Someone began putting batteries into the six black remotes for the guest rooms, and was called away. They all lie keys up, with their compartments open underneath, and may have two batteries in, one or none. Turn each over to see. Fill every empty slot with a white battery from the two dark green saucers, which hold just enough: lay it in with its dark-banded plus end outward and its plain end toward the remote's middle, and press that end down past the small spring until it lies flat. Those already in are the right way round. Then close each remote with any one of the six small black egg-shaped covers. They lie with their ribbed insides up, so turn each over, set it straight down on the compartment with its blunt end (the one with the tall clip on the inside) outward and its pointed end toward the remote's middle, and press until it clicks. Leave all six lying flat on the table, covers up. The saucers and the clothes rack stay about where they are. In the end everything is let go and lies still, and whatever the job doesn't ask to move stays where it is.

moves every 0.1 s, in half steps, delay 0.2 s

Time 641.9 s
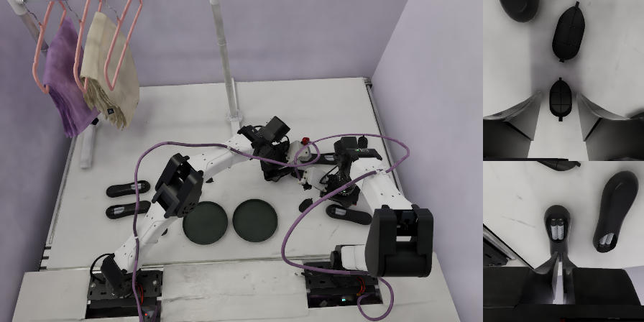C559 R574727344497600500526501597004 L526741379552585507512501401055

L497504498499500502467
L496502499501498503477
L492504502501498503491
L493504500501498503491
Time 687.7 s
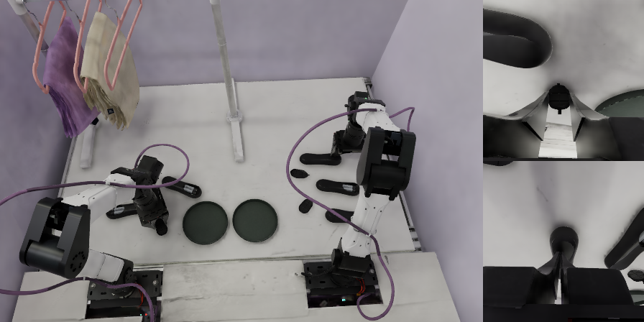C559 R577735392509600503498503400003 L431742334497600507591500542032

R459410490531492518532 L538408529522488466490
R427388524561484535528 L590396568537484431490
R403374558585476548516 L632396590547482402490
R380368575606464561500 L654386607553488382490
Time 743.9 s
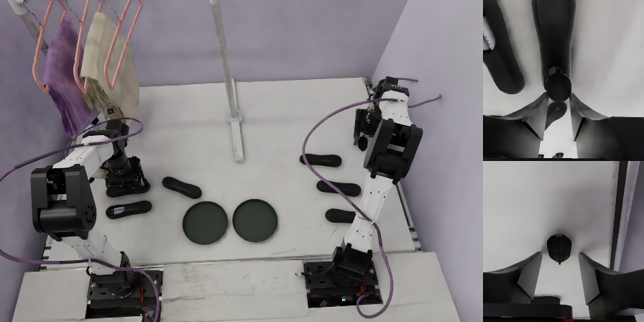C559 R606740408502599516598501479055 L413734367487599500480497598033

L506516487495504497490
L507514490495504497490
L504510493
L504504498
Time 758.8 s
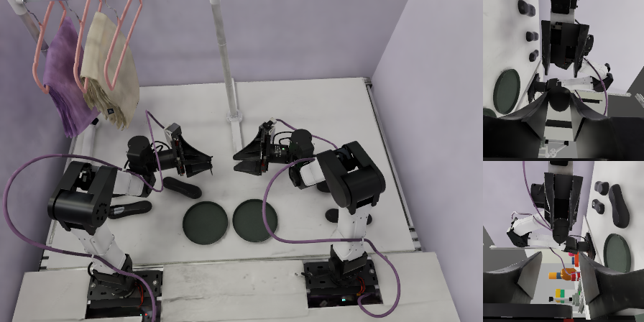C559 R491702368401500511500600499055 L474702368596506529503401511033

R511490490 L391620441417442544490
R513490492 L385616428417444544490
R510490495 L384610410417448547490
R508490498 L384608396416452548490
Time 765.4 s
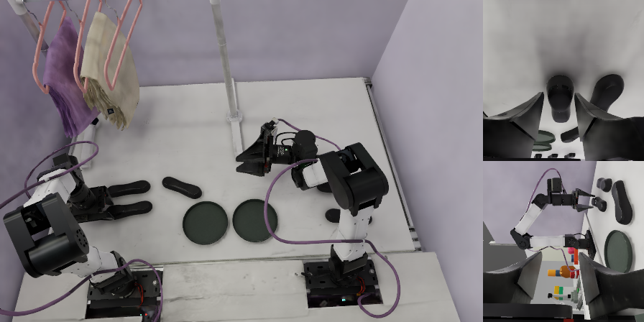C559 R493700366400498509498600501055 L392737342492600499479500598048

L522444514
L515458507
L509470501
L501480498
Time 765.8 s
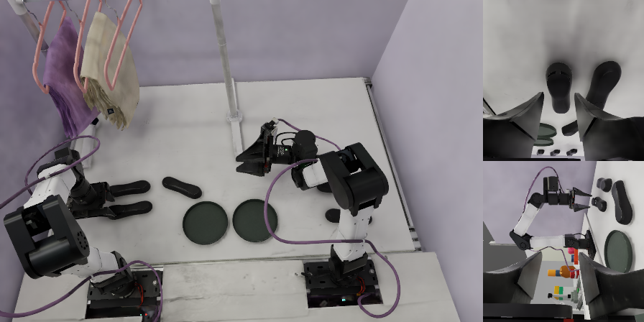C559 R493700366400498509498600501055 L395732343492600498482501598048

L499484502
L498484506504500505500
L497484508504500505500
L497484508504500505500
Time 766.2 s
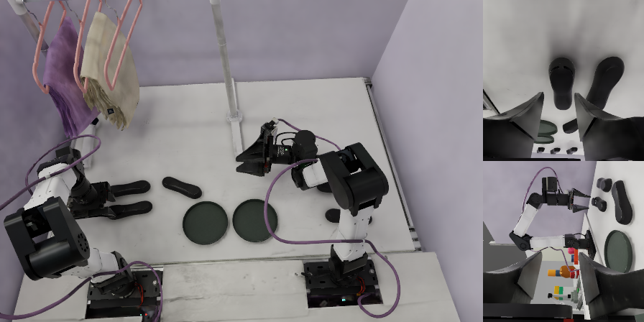C559 R493700366400498509498600501055 L396731342493600497481502598048

L497488505
L496496499
hold
hold
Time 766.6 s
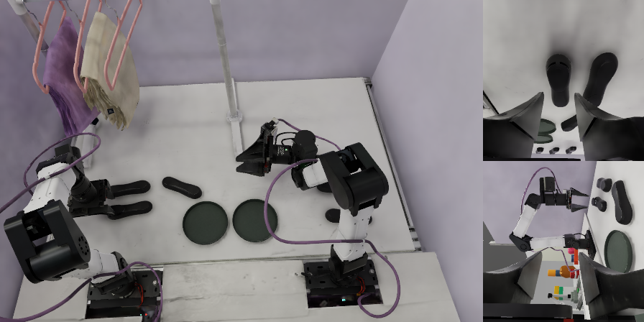C559 R493700366400498509498600501055 L396729343491600499481499598048

hold
hold
hold
L500502500500500500460
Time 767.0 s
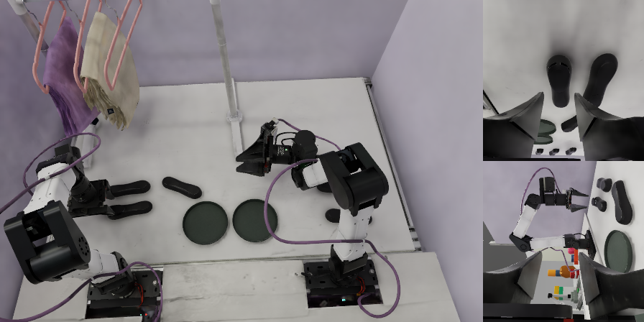C559 R493700366400498509498600501055 L395728343491600499481500598048

L500502500500500500460
L500502500500500500464
L500502500500500500492
hold
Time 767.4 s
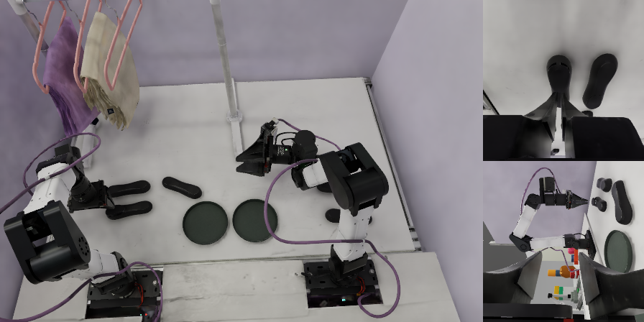C559 R493700366400498509498600501055 L395728343490600499481500598004

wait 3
L501508498
L501516498
L501528498
L501542498
L501544498
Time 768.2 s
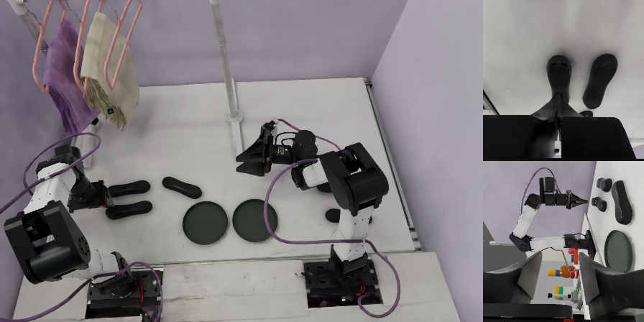C559 R493700366400498509498600501055 L395729343490600499481500598000

L499542502
L498540503
L498542503
L505548489494500498500
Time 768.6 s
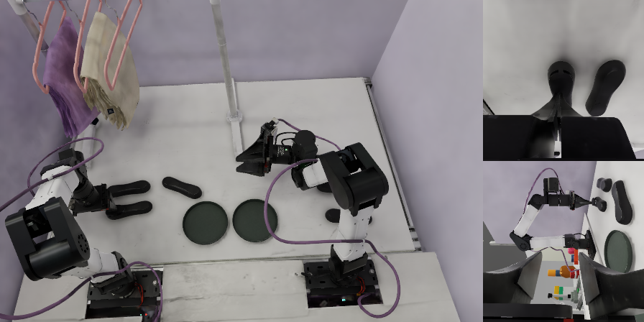C559 R493700366400498509498600501055 L396734342491600498481500598000

L510554478489500495500
L509542479491500496500
L508536481491500496500
L503520492495500497500
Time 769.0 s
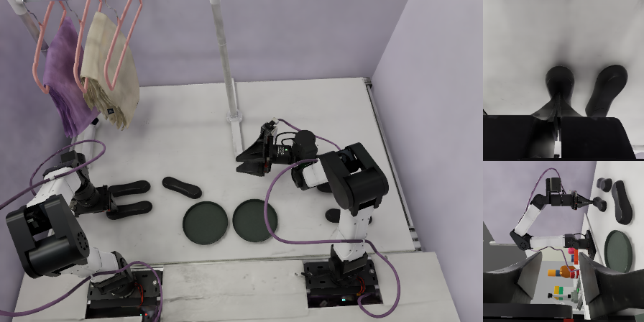C559 R493700366400498509498600501055 L395736342491600498481500598000

L499504502500500500500
L499504502
L499506502
L499506502
L499506502
L499506502
L499506502
L499506502
L499506502
L499468502500500500540
L499430502500500500540
L499398502500500500540
L501378498500500500518
L506414487497500498514
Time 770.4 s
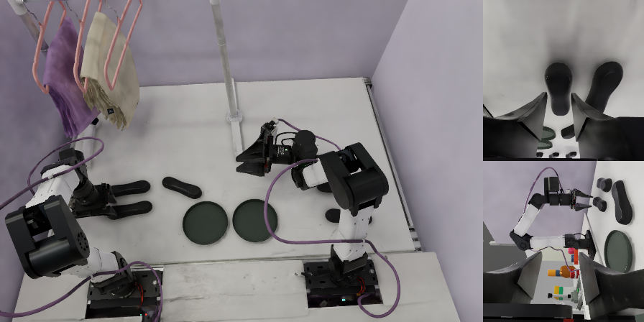C559 R493700366400498509498600501055 L395732344490600499481499598040

L511456476491500496506
L512490474489500495500
L509498482492500497500
L505498492
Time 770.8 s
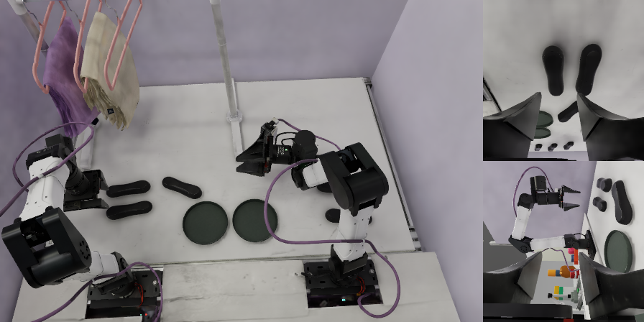C559 R493700366400498509498600501055 L394719345489599501481497598055

L503498495
L502498497
hold
hold
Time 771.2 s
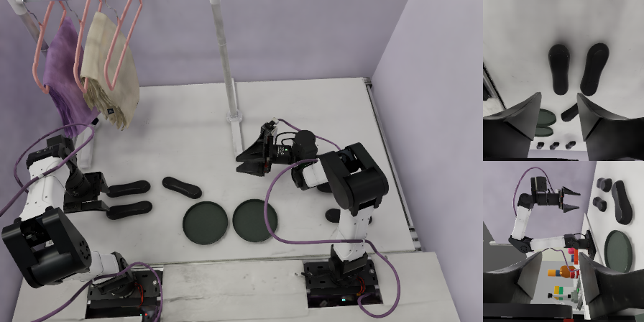C559 R493700366400498509498600501055 L395719343490600498481500598055

hold
hold
hold
hold
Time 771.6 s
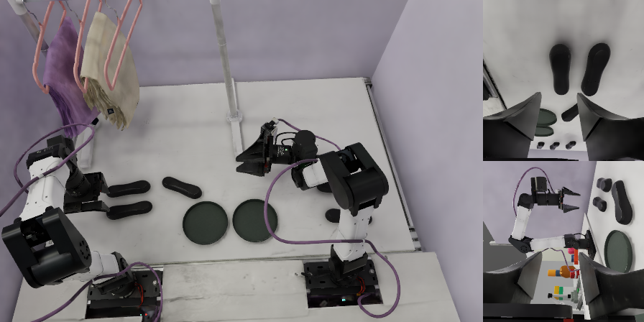C559 R493700366400498509498600501055 L395719343490600498481500598055

hold
hold
hold
hold
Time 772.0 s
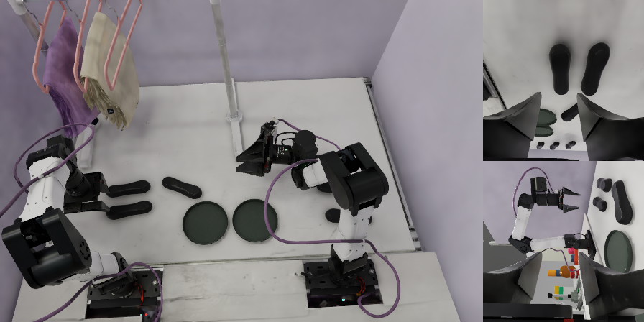C559 R493700366400498509498600501055 L395719343490599498481500598055

hold
hold
hold
hold
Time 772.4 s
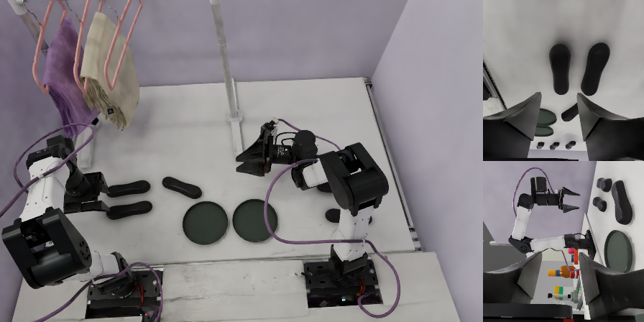C559 R493700366400498509498600501055 L395719343490599498481500598055

done
